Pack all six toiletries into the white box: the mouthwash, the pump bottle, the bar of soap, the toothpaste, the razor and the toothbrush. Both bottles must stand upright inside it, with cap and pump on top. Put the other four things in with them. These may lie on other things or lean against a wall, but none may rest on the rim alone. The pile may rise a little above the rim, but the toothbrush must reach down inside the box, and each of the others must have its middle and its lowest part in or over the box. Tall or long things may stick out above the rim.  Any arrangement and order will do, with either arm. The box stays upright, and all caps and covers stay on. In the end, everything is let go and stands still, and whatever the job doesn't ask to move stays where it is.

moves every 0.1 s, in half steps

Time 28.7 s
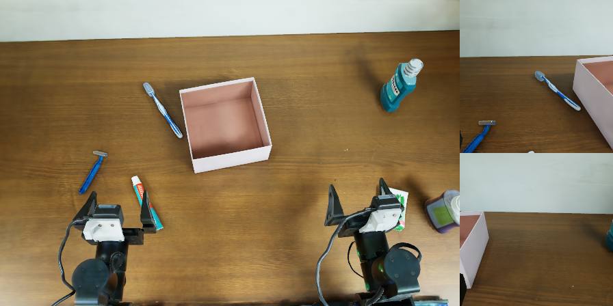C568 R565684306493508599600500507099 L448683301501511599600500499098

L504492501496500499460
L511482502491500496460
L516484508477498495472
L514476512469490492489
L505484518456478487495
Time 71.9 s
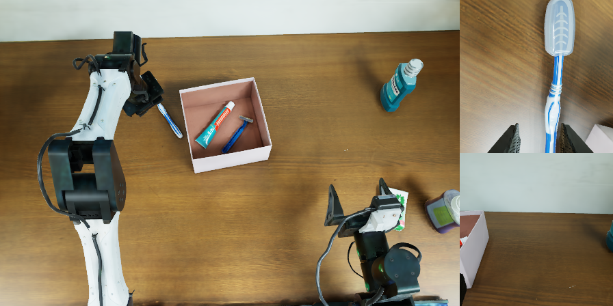C568 R565684306493508599600500507099 L453716370511597523581478554026

L527560506496504495500
L527532510502504497500
L527520510503504495500
L525518502
L522518495
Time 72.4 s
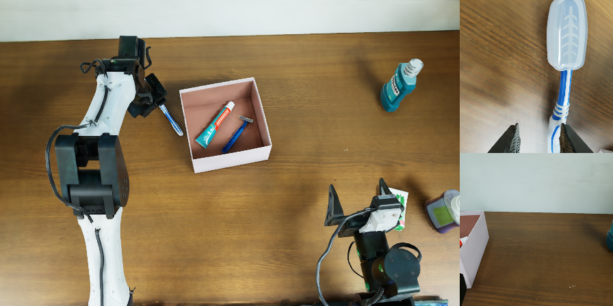C568 R565684306493508599600500507099 L454723372512596525581477554026

L520518494
L520518494
L520518494
L520518494
L519518493
L518518490
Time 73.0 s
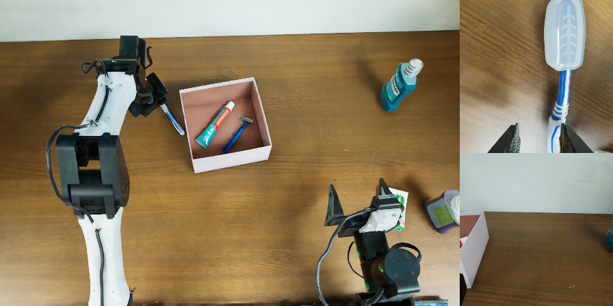C568 R565684306493508599600500507099 L455723373513596526581475553026

L514518490
L509518489
L508516488
L505516489
L504516491
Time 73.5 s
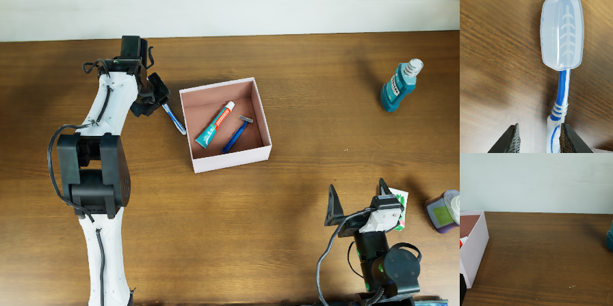C568 R565684306493508599600500507099 L456723373514596526581474552026

L502516489
L502516489
L502516489
L502516489
L502516489
L502514489
L502516489
L502516489
L498492496500500500500
L496468502503500499500
L495468497501500498500
L494466494499500497500
L491468499
L489468505
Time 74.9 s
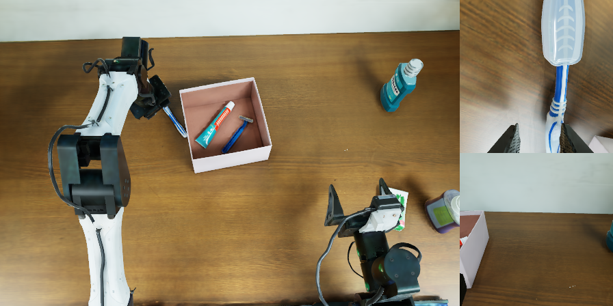C568 R565684306493508599600500507099 L458723371516596521581475553026

L488466511509500501500
L488466511509500501500
L486466510508498503500
L486466510508500503500
L488466511508500503500
L492468512509500501500
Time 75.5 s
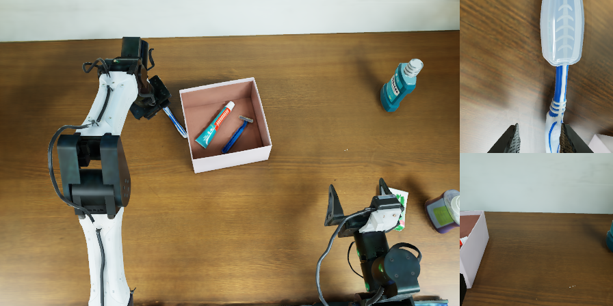C568 R565684306493508599600500507099 L458723370517596521581475553026

L491468513509500501500
L492470512509500501500
L492470512509500501500
L493472510507498500500
L494480508506498502500
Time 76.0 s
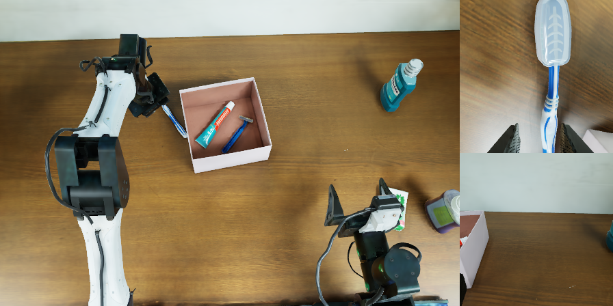C568 R565684306493508599600500507099 L457720371517596523581473552026

L497490505
hold
L500504500
L500504500
L500504500
L500504500
L500504500
L501504498
L501504498
L501504498
L501504498
L510520485494500498507
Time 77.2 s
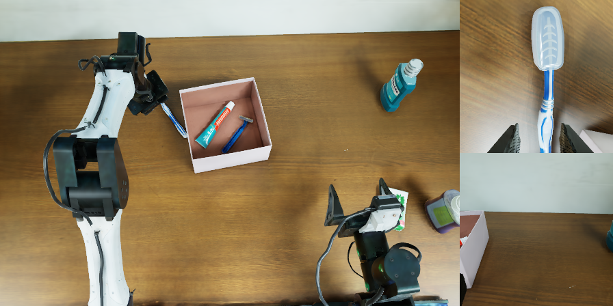C568 R565684306493508599600500507099 L457719372516596525581473552026

L516534472489502498507
L520538480492500497500
L523534491494500494500
L523528501497500493500
L523532498496500492500
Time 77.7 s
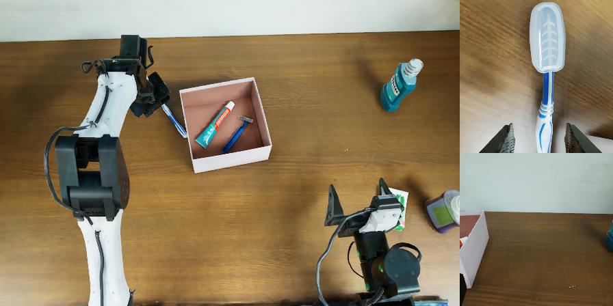C568 R565684306493508599600500507099 L457721372516595526581472552033

L519534496494500494500
L517534492492502494500
L518536488492502494500
L518536488492502494500
L516536487492502494500
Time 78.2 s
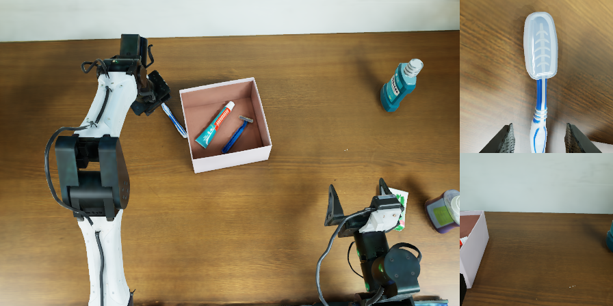C568 R565684306493508599600500507099 L458720374516595528580471553033

L517536485489504495500
L514536486489502495500
L509534487491502496500
L504520491494500498500
L501508496
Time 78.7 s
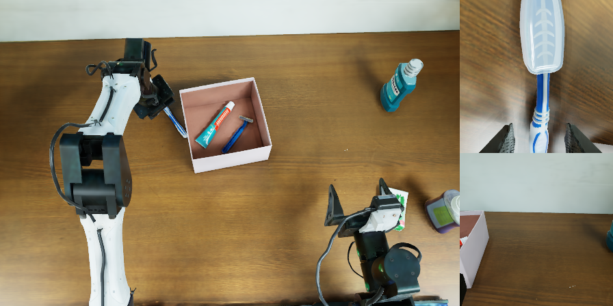C568 R565684306493508599600500507099 L460724372519595524580471553033

L499504494
L499504497
L499504497
L499504497
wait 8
L498500499500500500474
L498500499500500500474
L499498502500500500489
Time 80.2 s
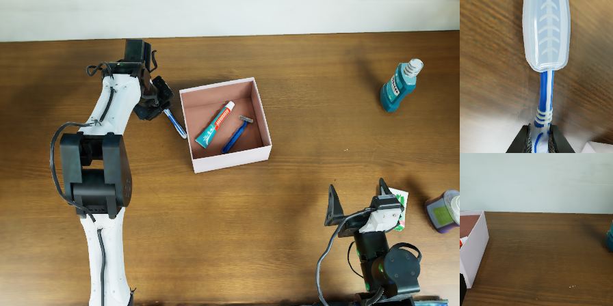C568 R565684306493508599600500507099 L460725372519595523580471553012

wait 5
L501498503
L499498504
hold
hold
hold
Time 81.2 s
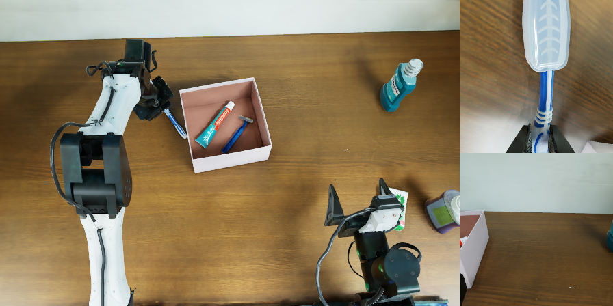C568 R565684306493508599600500507099 L460725372519595523580471553012

hold
hold
L491470511507500500490
L480444520512500501490
L479408517513506502490
L479378517517512504490
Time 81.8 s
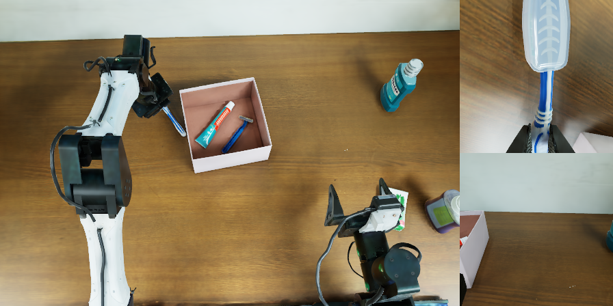C568 R565684306493508599600500507099 L460722372519596522580472553012

L501362510521534509490
L526348505524556514490
L557342494527576518490
L581340489530588520490
L607366468527596520490
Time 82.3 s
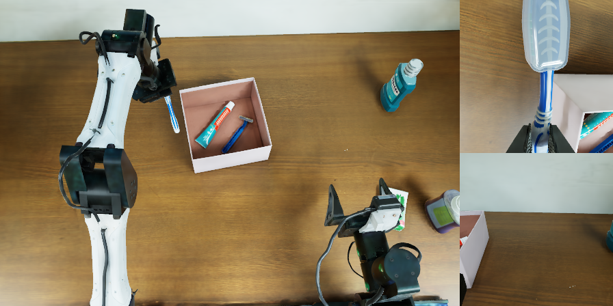C568 R565684306493508599600500507099 L465702369519596518594476526012

L616394452524598521490
L615446435513598523490
L610468431511596524490
L599466448517588521490
L587466462522582517490
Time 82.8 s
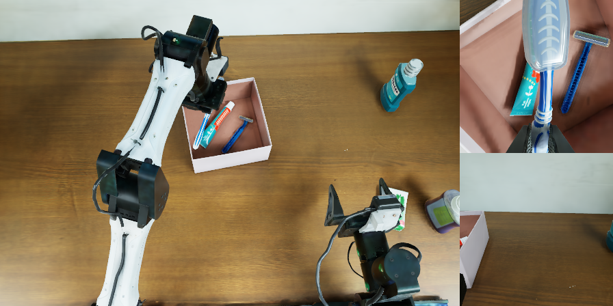C568 R565684306493508599600500507099 L494698355517598508591487461012

L561462476521556512490
L542462487519534508490
L519460496517518504490
L503460502513508502490
L495460504512506501490
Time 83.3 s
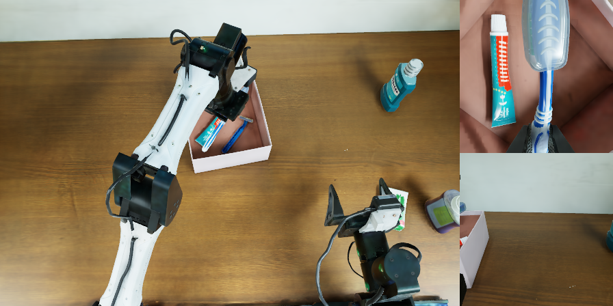C568 R565684306493508599600500507099 L503698352515598509583492444012

L492460504513504499490
L492460504513504499490
L493460503512504501490
L496460499510502499490
L497468501508502498490
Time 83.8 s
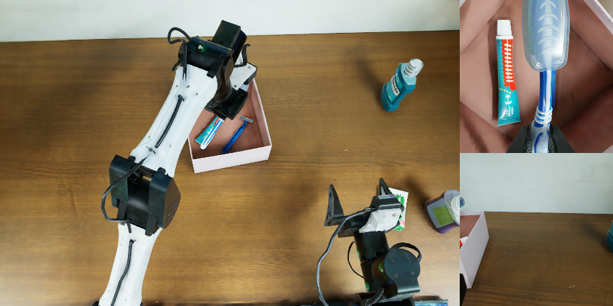C568 R565684306493508599600500507099 L502695352515598512582494443012

L497482501
hold
L498510499
L500510500
L500506500
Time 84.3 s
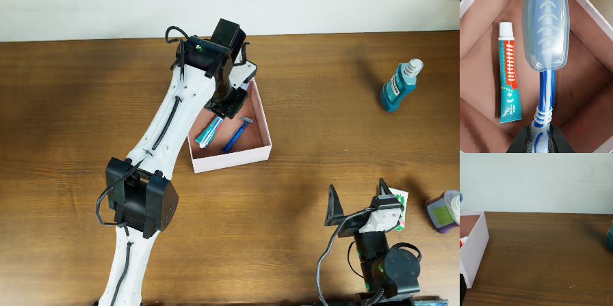C568 R565684306493508599600500507099 L502693352516598514581495442012

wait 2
L496526495493500503490
L494552491487500506490
L494576491484500506490
L496594499483500508490
L495612497479500510490
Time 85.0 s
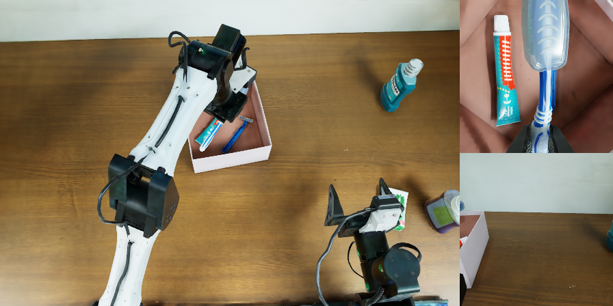C568 R565684306493508599600500507099 L502699352514598510581494442012

L495624497478500512490
L491628492479500510490
L490624486480500508490
L492602490486500507490
L497584498491500503490
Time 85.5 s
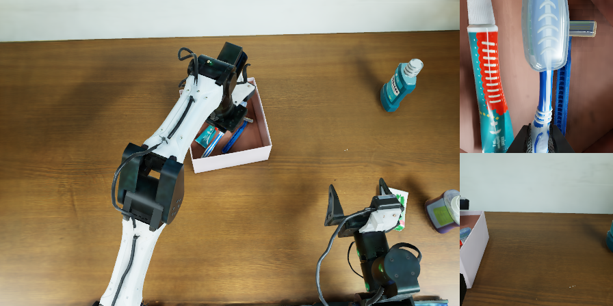C568 R565684306493508599600500507099 L502714352511599504581493442012

L498568503496500502490
L498562503496500502490
L495554497493498503490
L494546494492498504490
L492544490489498505490
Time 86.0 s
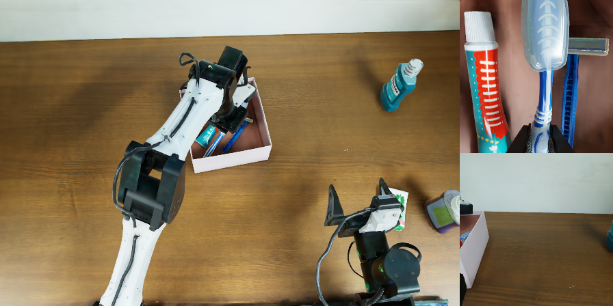C568 R565684306493508599600500507099 L503718354513599507581494442012

L492542490491498503490
L494542491491498503490
L492542490491498503490
L493536493491498503490
L494524494493498503490
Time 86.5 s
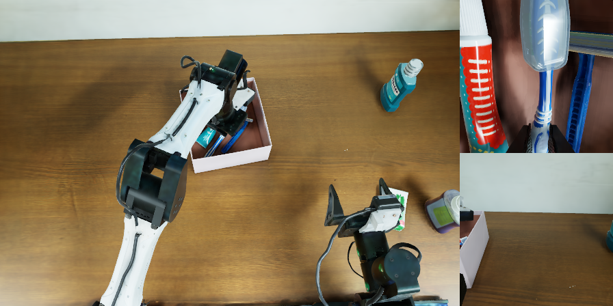C568 R565684306493508599600500507099 L502723353511599504581494442012

L497512498
hold
L499494502
L499494502
L501494503
L499494504
L501494506
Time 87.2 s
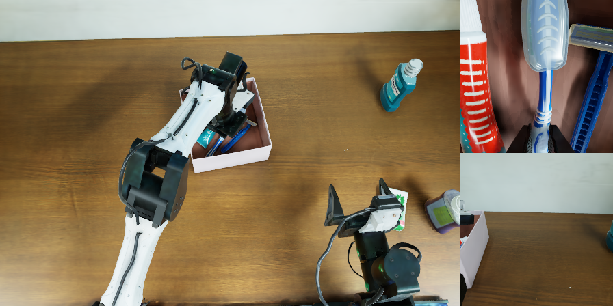C568 R565684306493508599600500507099 L502724353510599503581493442012

L501494506
L501496506
L502498504
hold
hold
hold
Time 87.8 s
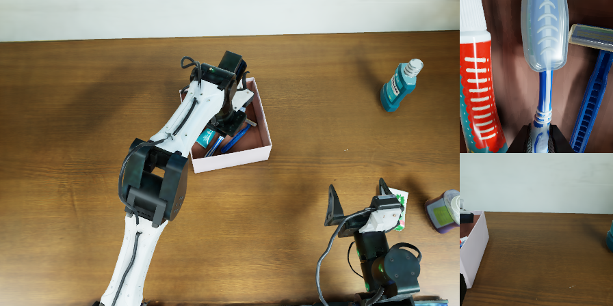C568 R565684306493508599600500507099 L502723353510599503582493443012

hold
R508488498497504501483 L502502501500502500514
R519476496496506502483 L500502500500502500509
R539478492484514502493 L506476513507502497506
R556480491474518502500 L510450525511500495500
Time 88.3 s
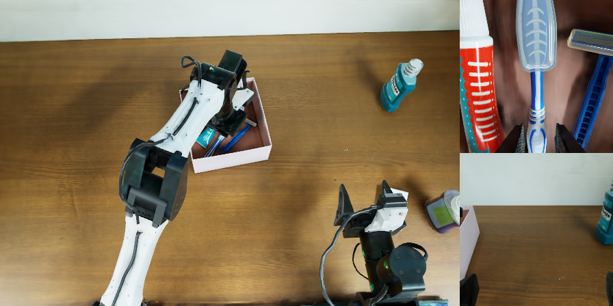C568 R569684305500516599600500500082 L502722354511599505582494442020

R568502487458520506500 L508418524513500494500
R574516486447520508500 L503406514511500495500
R566524484438514510500 L483412482501502498500
R559524484437508511500 L469412463498502499500
R559524484440506508500 L431400423506504487500
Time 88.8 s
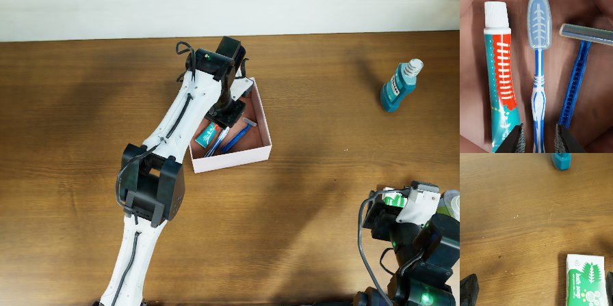C568 R585692300513557581598504481082 L501712353510599504582494443020

R562524486442504507500 L400378393519508474500
R558524481446504502500 L386368396540514457500
R556526477450504500500 L393376419556520448500
R546520478460504495500 L400404422560528446500
R543514478468504493500 L408428418556534448500
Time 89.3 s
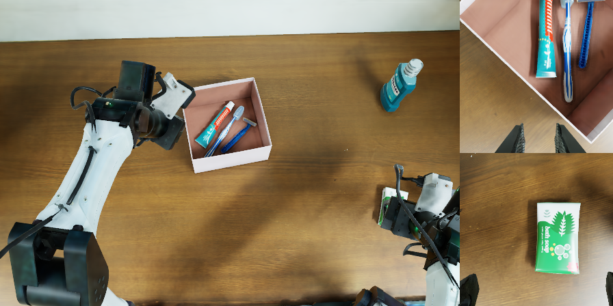C568 R594701295509586549597504475082 L475691340533589533581492442020

R532504485482504491500 L416430416559538448500
R523494494492502490500 L424420419563542448500
R516490498497502493500 L447410424567548449500
R514488500 L468400433572554449500
R512490501 L498410438566554458500
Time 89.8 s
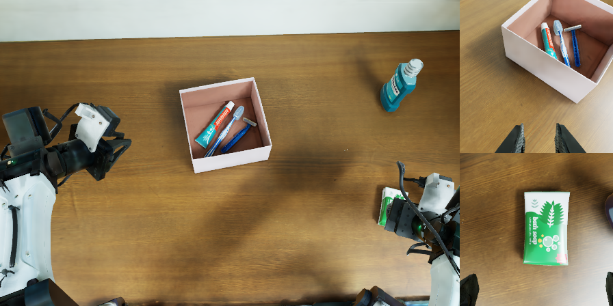C568 R597703293512590543596500474082 L450678326563556553569490428020

R512490501 L514420442559548465500
R510492499 L524440463549536477500
R506496499 L521456483538524487500
L518468490526516493500
L513478492516510494500
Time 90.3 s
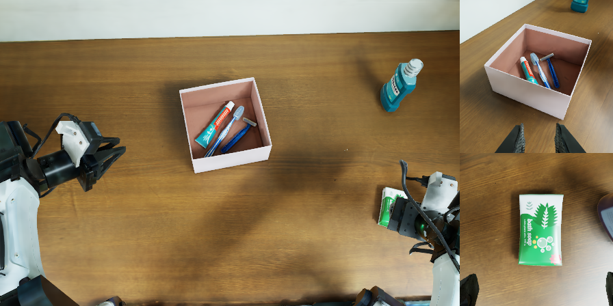C568 R598702293513590542596498473082 L450672321576539551557498418020

L512482493512506493500
L509482494509506494500
L509486494508504496500
L505490496507502497500
L502494497
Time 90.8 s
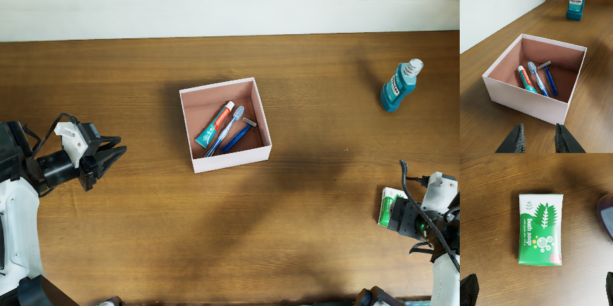C568 R598702293513590542596498473082 L451670321579535551554500416020

L502498497
L502500497
L502502497
L503502495
L502502497
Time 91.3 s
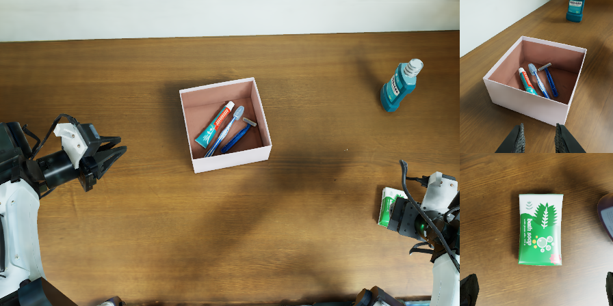C568 R598702293513590542596498473082 L452669321579534551554501416020

hold
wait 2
R493530493495500504500
R485560483488500507500
R482592483486502510500
R478616483483502511500
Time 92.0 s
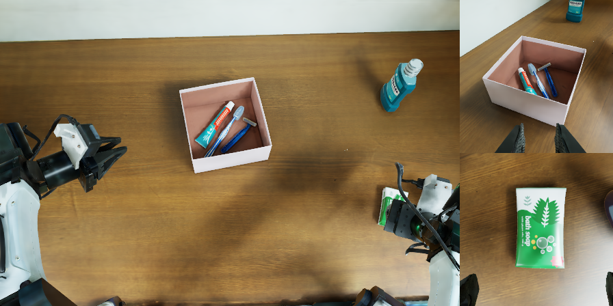C568 R598709293512591540596499473082 L452670321579534552555501416020

R483614496487502508500
R486610503488504507500
R496580517496504502500
R502554526503506499500
R505532525505504496500
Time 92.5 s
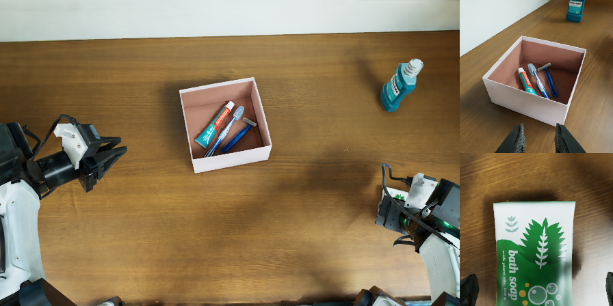C568 R601722300514590542596498471082 L452669321579534552555501416020

R500528519503502499500
R492526502
R487522494
R486516493
R486516493
R486516493
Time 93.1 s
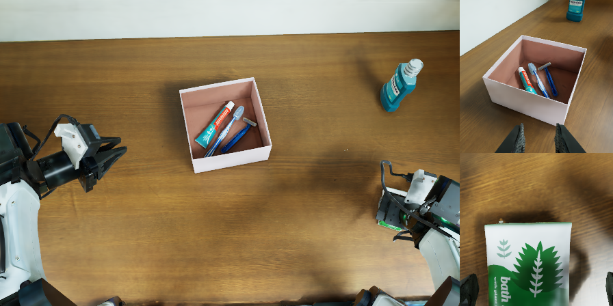C568 R602724302516589543595498470082 L452670321579534552555501416020

R486516493
R486516488
R491512489
R494506494
hold
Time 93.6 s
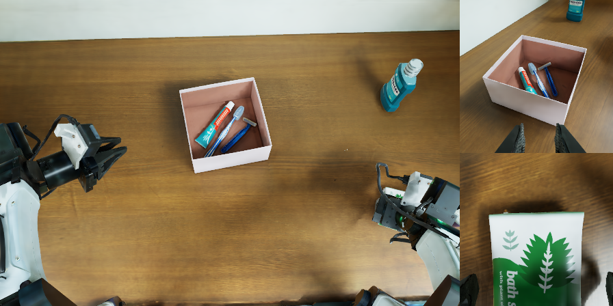C568 R601726301514590542595499470082 L452670321578534552555501416020

hold
hold
hold
R502498501501500498460
R502498501501500498460
R500498500501500498480
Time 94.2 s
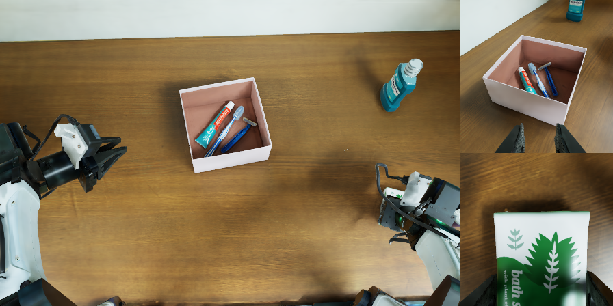C568 R601726301514590542595498470054 L452670321578534552555501416020

R500500500500500500488
R500500500500500500488
R500500500500500500488
R501468520508498496490
R501436539514498493490
R482398553519496493490
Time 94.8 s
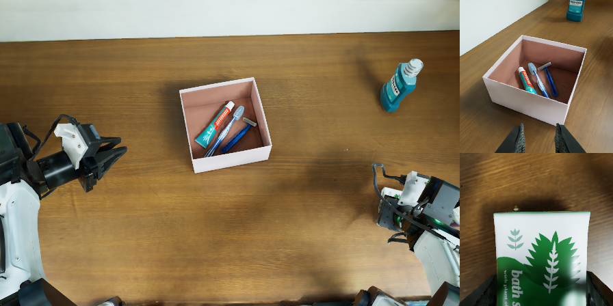C568 R598724301514590542596498472054 L452670321578534552555501416020

R472366568522496493490
R436362575517494497490
R407374575509496501490
R382406573504502505490
R374428570501510506490
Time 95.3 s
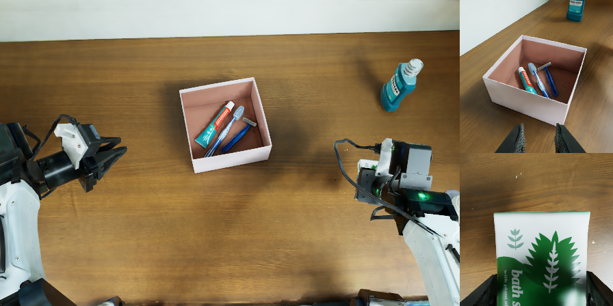C568 R577704313508589544599499485054 L452670321578534552555501416020

R372452574499518504490
R374460578501522503490
R375458588508526503490
R373456594511526502490
R371454594512524503490
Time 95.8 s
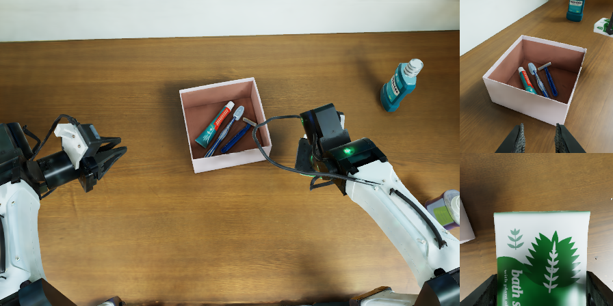C568 R549700325508591541599499483054 L452670321578534552555501416020

R370456596512522503490
R367456597512520503490
R364458597511518505490
R362464596511516505490
R361472595513514506490
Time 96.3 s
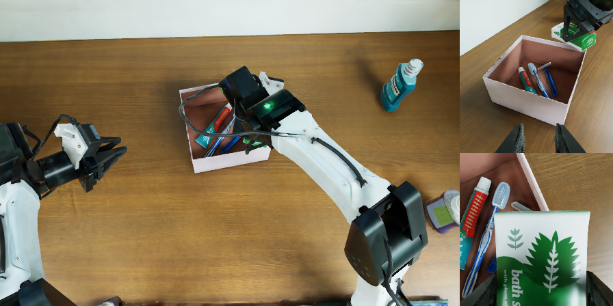C568 R515695344509591542597501477054 L452670321578534552555501416020

R378486583509514504490
R395500568506514502490
R432506549504512498490
R457506536504512498490
R482498524506508499490
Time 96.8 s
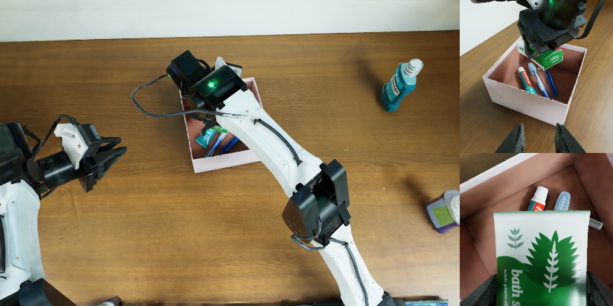C568 R497698352512591539596499473054 L452670321578534552555501416020

R493490522509506501490
R502486516507504500490
R502486516507504500490
R500488514507504500490
R503496509
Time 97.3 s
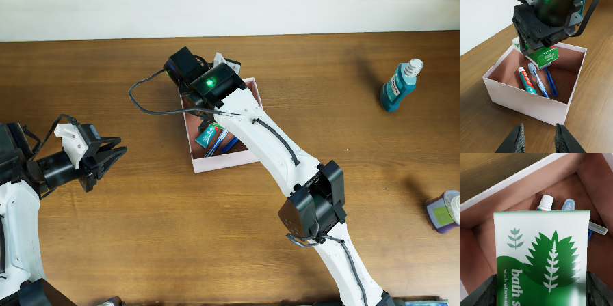C568 R496696354512590542596501471054 L452670321578534552555501416020

R504504505
R503504502
hold
hold
hold
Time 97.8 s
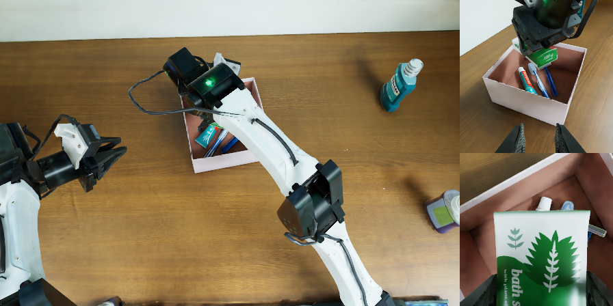C568 R497696355513590542595500470054 L452670321578534552555501416020

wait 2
R512518486495500497490
R520540473491500492490
R523568469489500491490
R519564474495500497490
R510552488
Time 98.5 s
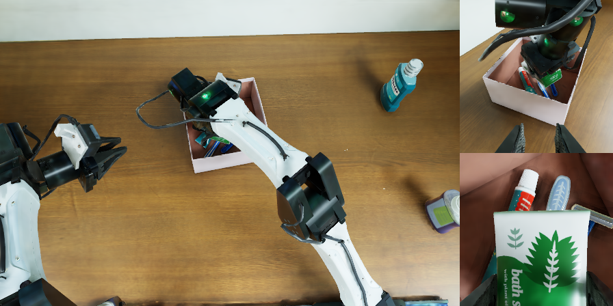C568 R499714351519592536595492470054 L452670321578534552555501416020

R507548493
R498524503507500507490
R493508510509500508490
R492498509507500507490
R492500504504498508490
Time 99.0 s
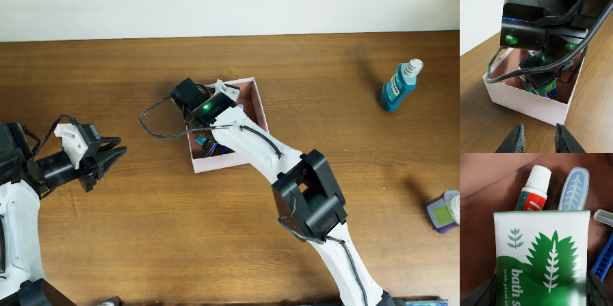C568 R498720354515590541595497470054 L452670321578534552555501416020

R496500499503498507490
R500500493
R503500488
R504498486
R504498486
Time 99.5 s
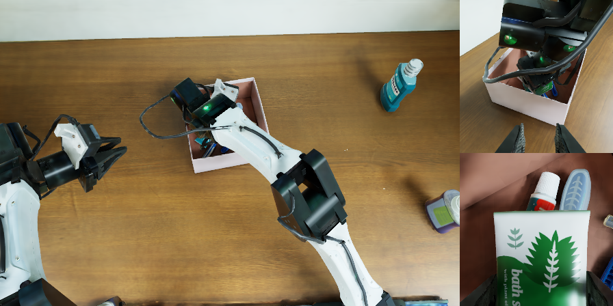C568 R497721356514589543595500470054 L452670321578534552555501416020

R504498486
R503498488
R499498490
R497498493
R495498497
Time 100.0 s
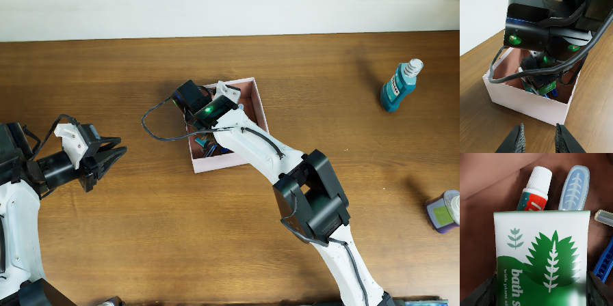C568 R498721354515589543595499470054 L452670321578534552555501416020

R494496498
R494498498
R496496499
R497496501
hold
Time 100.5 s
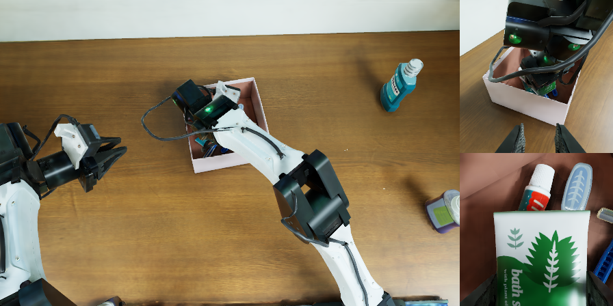C568 R497721354513590542595500470054 L452670321578534552555501416020

hold
hold
hold
R499498502500500500514
R499498502500500500510
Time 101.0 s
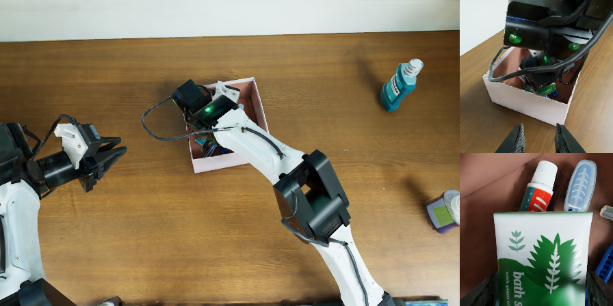C568 R497721353512590541596500471061 L452670321578534552555501416020

R501498503501502498506
R504496505
R503496507
R502494508
R502494508
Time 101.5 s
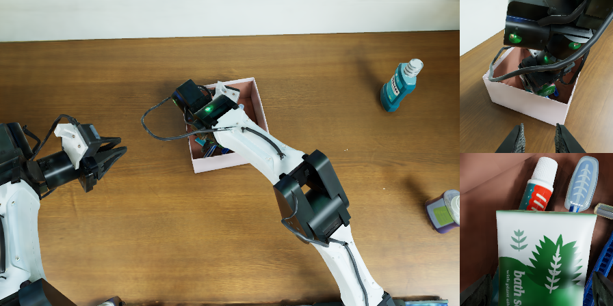C568 R497720353512591541596500471064 L452670321578534552555501416020

R493464517508502503500
R486438524513502506500
R500434514509500504500
R518442498501500498500
R545426486499496497500
